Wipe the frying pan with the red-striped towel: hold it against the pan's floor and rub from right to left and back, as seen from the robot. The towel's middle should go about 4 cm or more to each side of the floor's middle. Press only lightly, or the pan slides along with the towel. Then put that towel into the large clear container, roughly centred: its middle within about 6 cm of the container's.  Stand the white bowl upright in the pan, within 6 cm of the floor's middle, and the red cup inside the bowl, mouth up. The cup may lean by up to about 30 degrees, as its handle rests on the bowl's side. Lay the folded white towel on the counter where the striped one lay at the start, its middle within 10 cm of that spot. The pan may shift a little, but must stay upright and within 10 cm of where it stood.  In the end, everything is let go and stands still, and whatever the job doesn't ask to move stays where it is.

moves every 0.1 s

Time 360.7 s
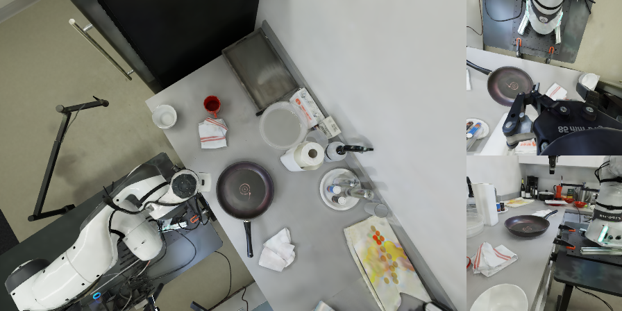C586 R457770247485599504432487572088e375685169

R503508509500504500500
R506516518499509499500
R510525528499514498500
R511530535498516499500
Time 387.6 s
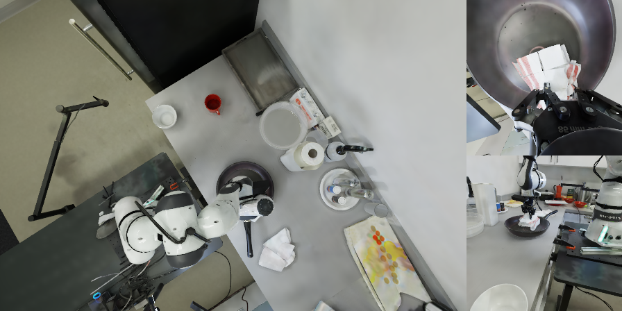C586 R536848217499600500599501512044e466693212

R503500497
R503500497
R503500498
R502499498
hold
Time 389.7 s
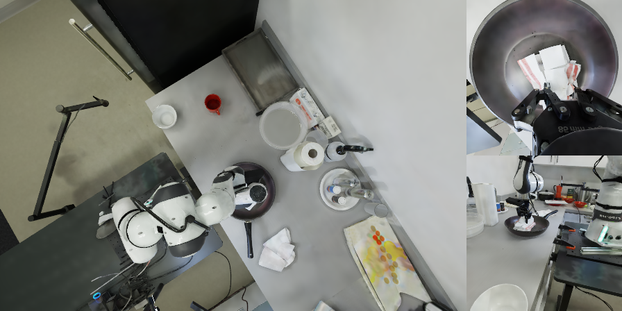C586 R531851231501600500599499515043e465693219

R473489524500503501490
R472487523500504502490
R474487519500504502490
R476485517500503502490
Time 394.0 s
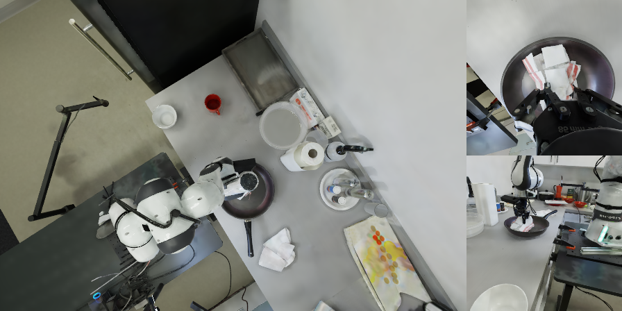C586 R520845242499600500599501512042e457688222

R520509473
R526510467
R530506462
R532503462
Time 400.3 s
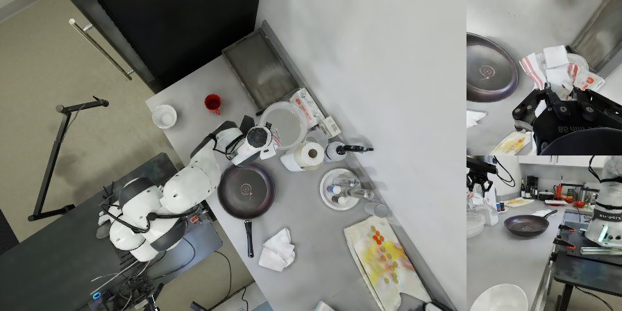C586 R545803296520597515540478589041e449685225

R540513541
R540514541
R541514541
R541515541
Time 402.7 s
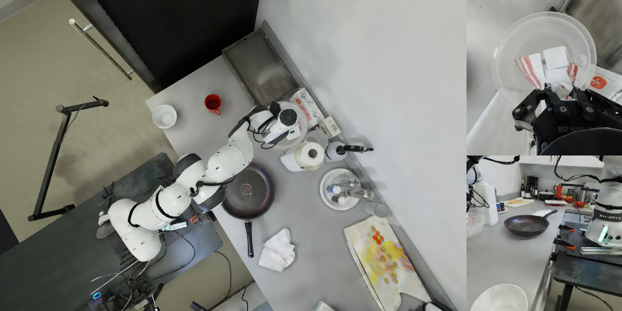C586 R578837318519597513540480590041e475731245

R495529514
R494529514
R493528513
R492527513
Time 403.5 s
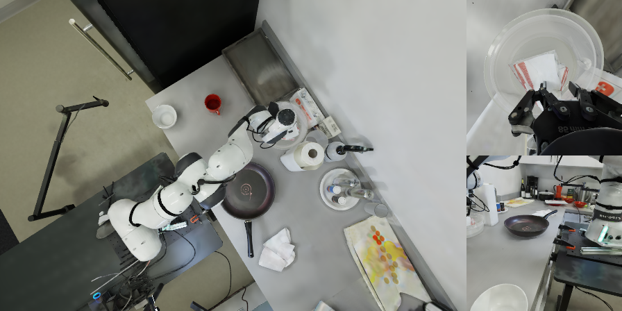C586 R576844320519597513538480590064e476735246

R499508509501501499526
R502498504501502499517
R503493500500502500507
R502493498
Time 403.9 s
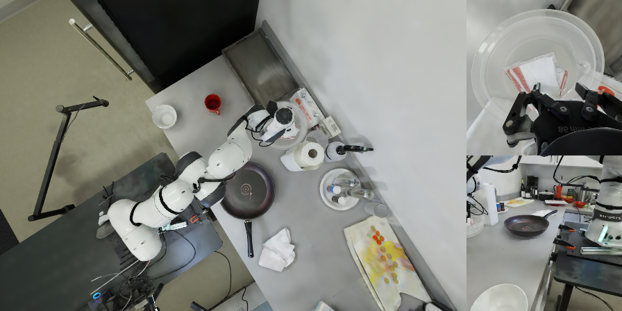C586 R577846323520597515539478590085e476738247

R501495497
R499498496
R497499495
R497500496
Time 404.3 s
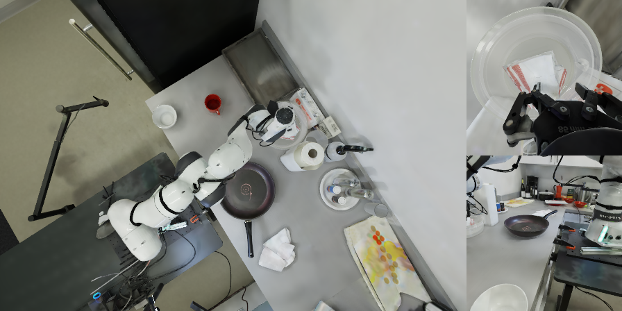C586 R577845323520597515539478589085e476738247

R496499496
R497499497
R498498498
R498498498
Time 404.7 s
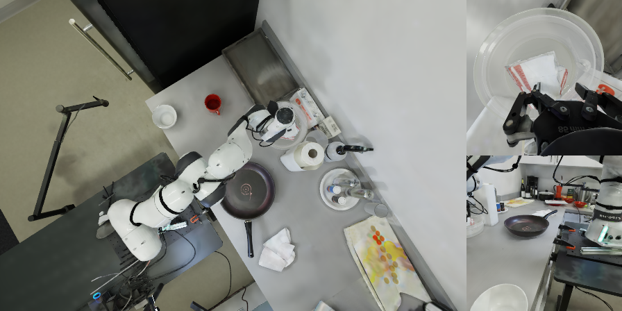C586 R577845322520597514539479590085e476738247

R498498499
R499499499
hold
R498501499
R498501499
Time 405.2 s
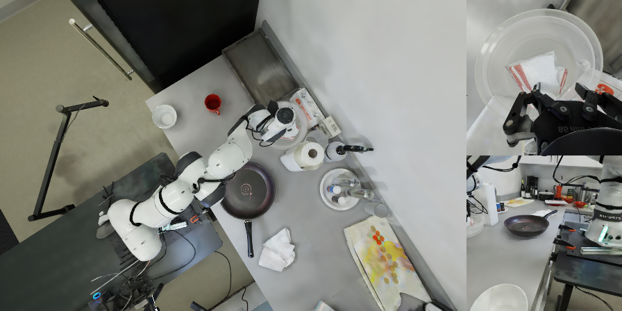C586 R577845322519597514539480590085e476737247

hold
hold
hold
hold
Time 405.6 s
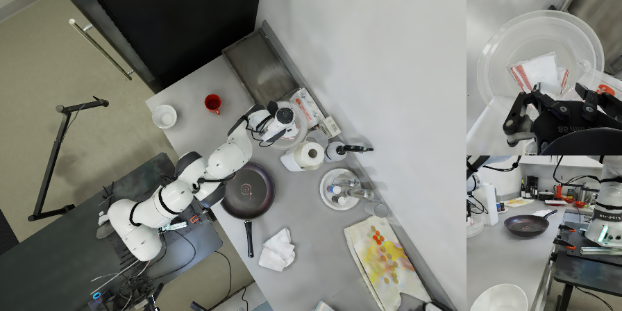C586 R576845322519597513540480590085e476737247

hold
hold
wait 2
R498486499501498499500
R496473497501496500500
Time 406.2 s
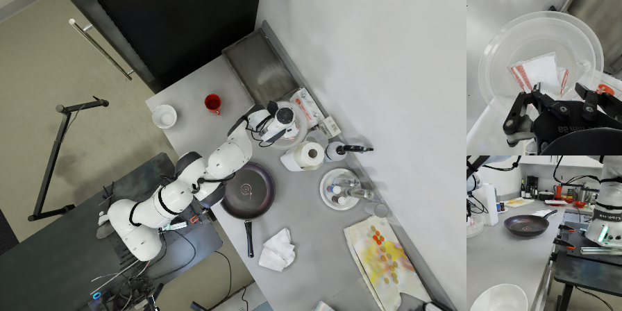C586 R576844322519597513539480590085e475735246

R489456494501493500500
R482445492500490501500
R470450491500489502495
R460459490500488503495
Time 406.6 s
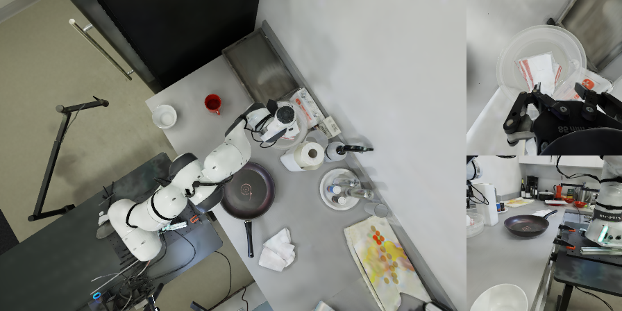C586 R573829321519597515533479592081e473723244

R450475490500489503495
R446487491500489503500
R445495493501490502500
R446499494501490501500
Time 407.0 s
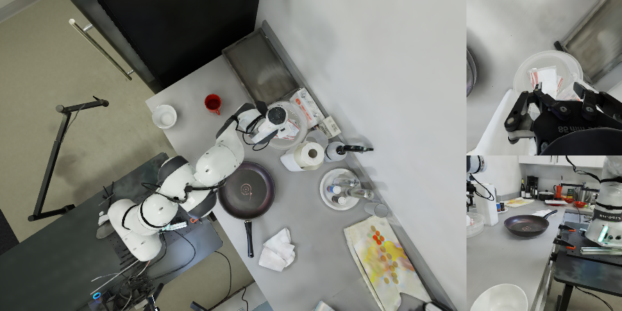C586 R559825319514598516526481595078e467710241

R447500495501490501500
R448499496501490500500
R449498497501491500495
R450497497501491500495
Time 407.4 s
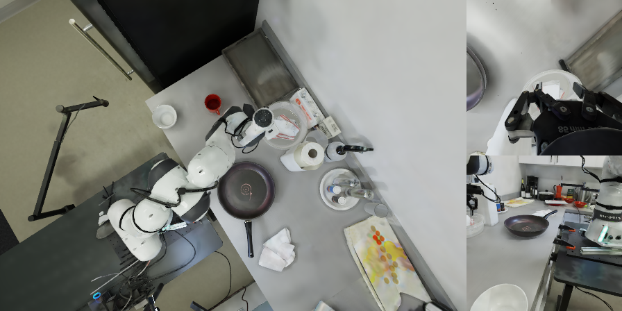C586 R543827318511598517519481596075e462702239

R451496498501491500495
R452496498501491499500
R453496499502491499500
R453496499502490499500
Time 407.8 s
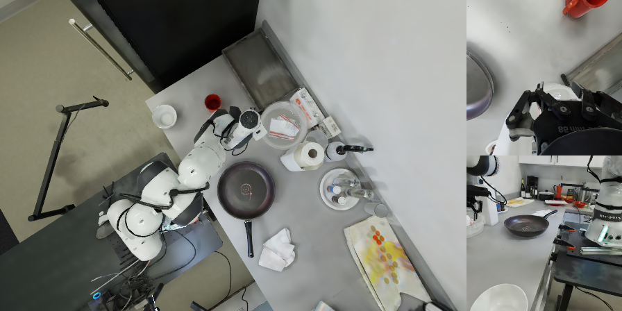C586 R528827317509598517513482597072e457696237

R453496499502490499500
R454495500501491499500
R455495501501491499500
R455495502502491500500
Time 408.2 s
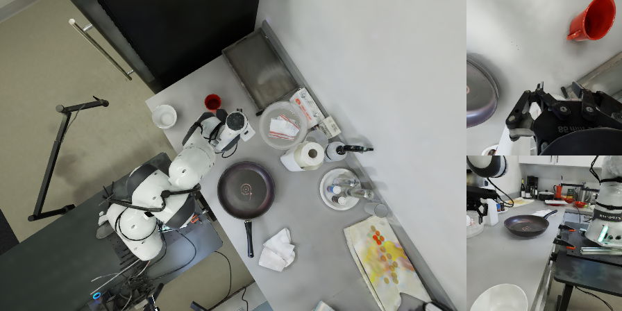C586 R513828316507598517506482598072e452691235

R455495502502491500494
R456495502502491499494
R456495502502491499495
R456495503502491499500
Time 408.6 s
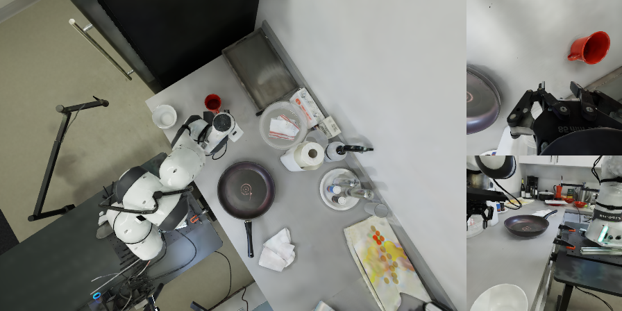C586 R498828315504598517499483598065e447687234

R456495504503491500500
R457495504503491500500
R457495505503491500500
R457495505503491499500
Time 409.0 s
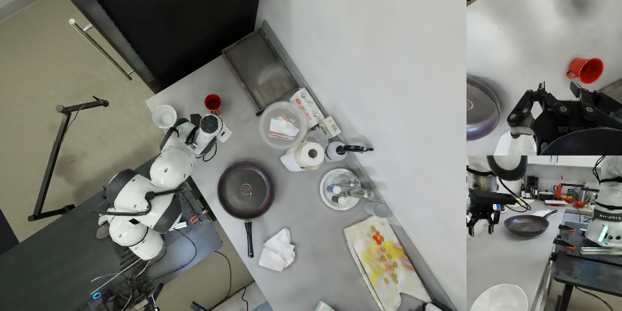C586 R483829314501598518492482598065e442684233

R457494506503491499495
R457494506503492499495
R457494506502492500500
R457494507502492500500
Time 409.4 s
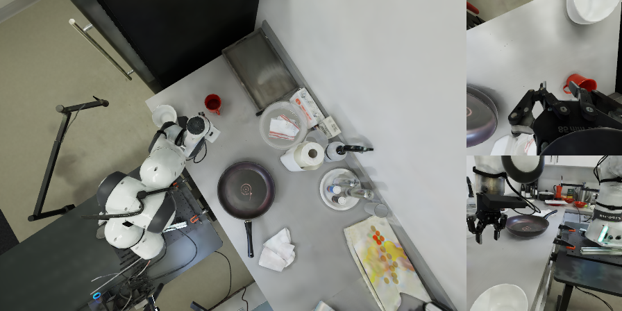C586 R469830313499598518484483597060e438682232

R457494508503492500500
R457494508503493500500
R456495508503493500500
R456495509503493500500
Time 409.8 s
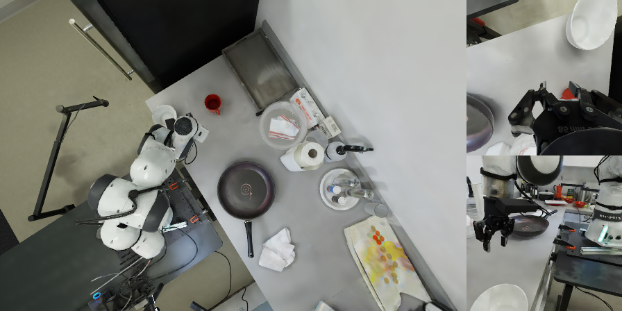C586 R454830312497598517477482596060e433680232

R456494509503493500494
R455494510503494500494
R455494510503494500495
R456494511503494500500
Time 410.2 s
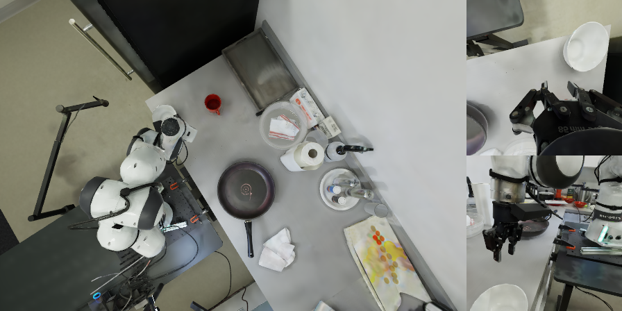C586 R440831311495598517469482594053e429679232

R469493512503496500500
R473493512503497500500
R476493513504498501500
R476494513504498501500
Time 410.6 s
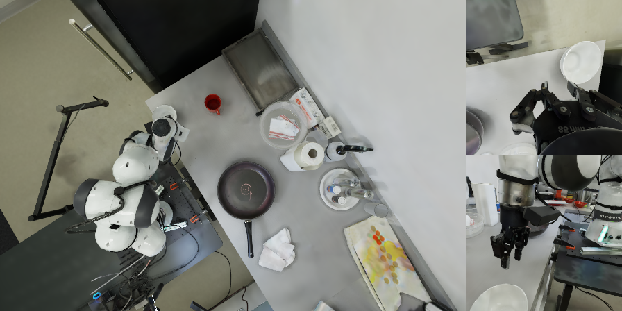C586 R431831311493598517465482592053e426678232

R479494513503498501500
R482494513503498500500
R485493514503499500500
R487493515503499500500
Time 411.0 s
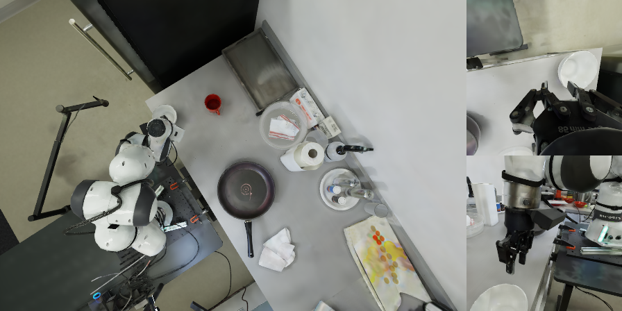C586 R425831310493598516463482591053e425678232

R488493514503499500500
R489493514503499500500
R489494514503499500500
R489494515503499500500
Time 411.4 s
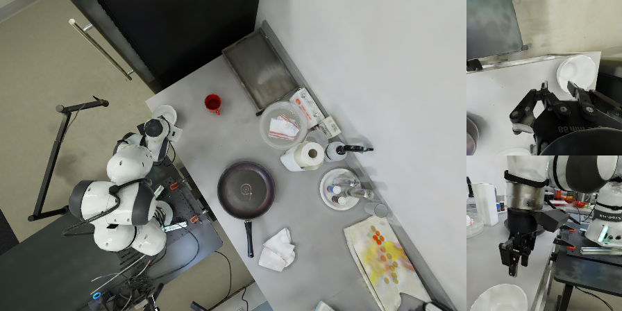C586 R423831310492598516462482591053e424678232

R491493515504500500500
R494493515504500500500
R497493515503501500500
R498493515503501500500
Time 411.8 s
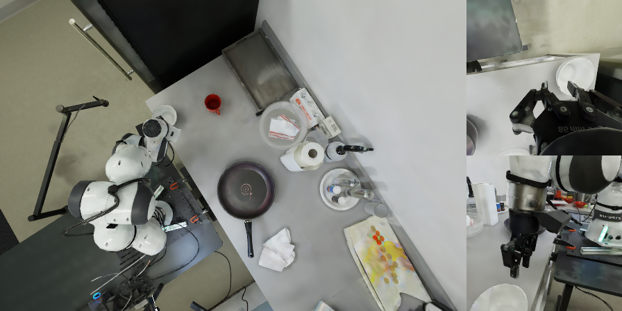C586 R421831310492598517461482590053e423678232

R498493515503500500500
R498493515503500500500
R498494514
R498496511
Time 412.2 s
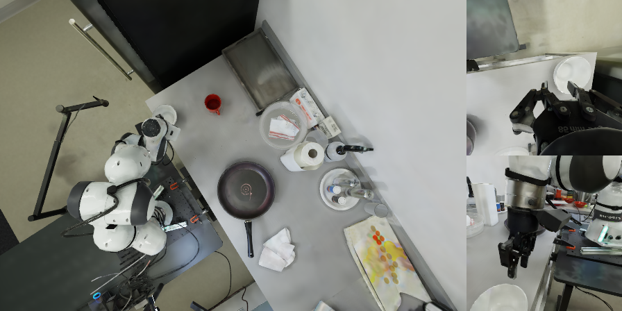C586 R421830312493598519461480590053e423678232

R498498508
R499500504
R499502502
R500503500
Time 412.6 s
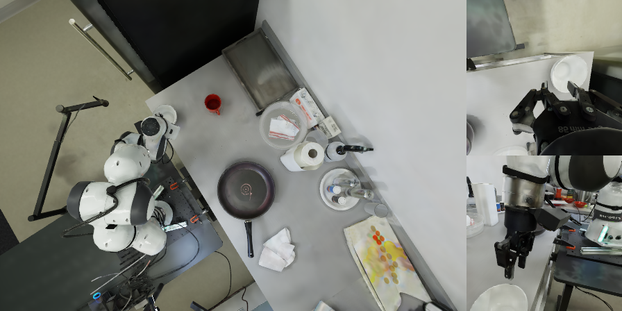C586 R421829314493598520462479590053e423678232

R500503500
R500503500
R500503500
R500503500
R500502500
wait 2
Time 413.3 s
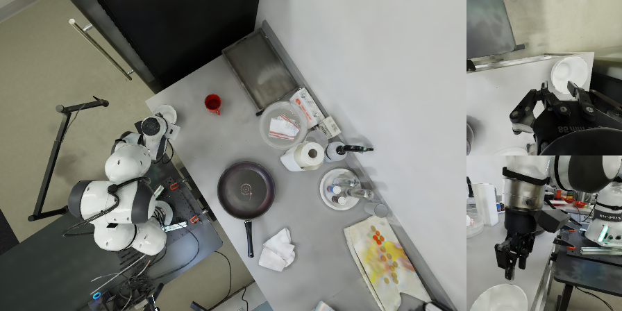C586 R421830314492598519462479590053e423678233

hold
hold
R499512500
R498523500
R497523500
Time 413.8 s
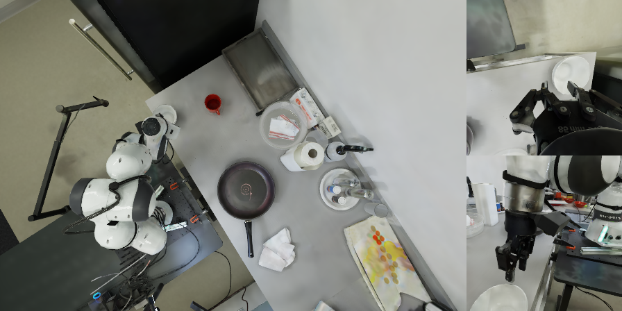C586 R421832314492598518462480590053e424680235

R496527502
R496526504
R497524505
R497522505
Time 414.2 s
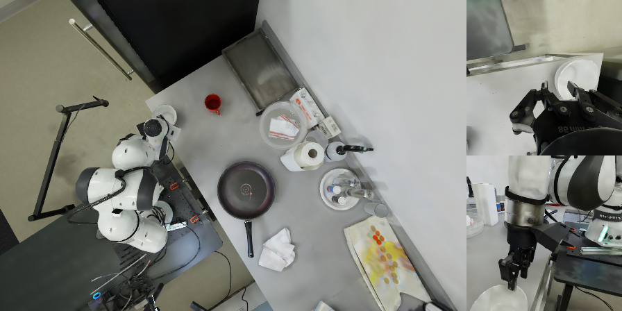C586 R420840313492598518462480590053e425684242

R498516505
R498513505
R499510505
R499509505
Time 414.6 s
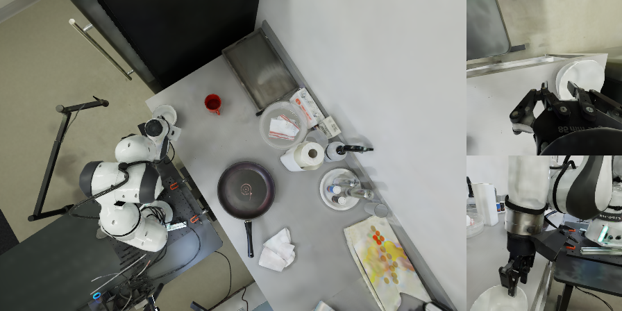C586 R419844314492598518462480590053e425687246

R499510504
R499510504
R499509504
R499506503
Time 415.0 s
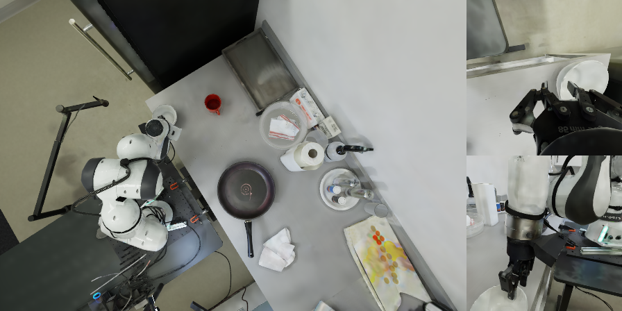C586 R419846315492598518462480590053e425688249

R499504503
R500501502
R500500502
R500499502
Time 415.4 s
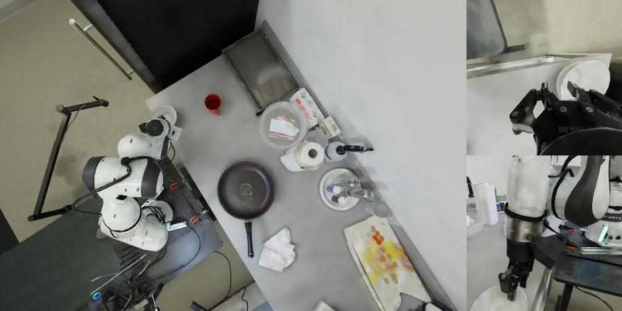C586 R419847315492598518462480590053e426689250

R500499502
hold
hold
hold
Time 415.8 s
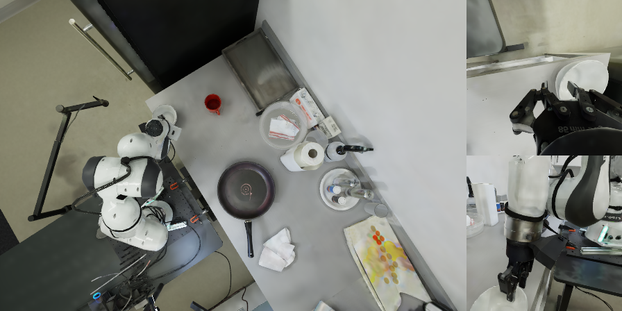C586 R419847316492598519462479590053e425689250

hold
hold
hold
R500500499500500500460
R500500499500500500460
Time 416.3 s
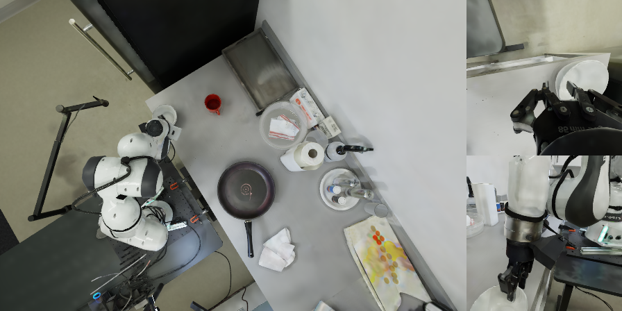C586 R419847316492598519462479590044e425689250

R500500499500500500460
R500500499500500500461
R500500499500500500471
R500500499500500500481
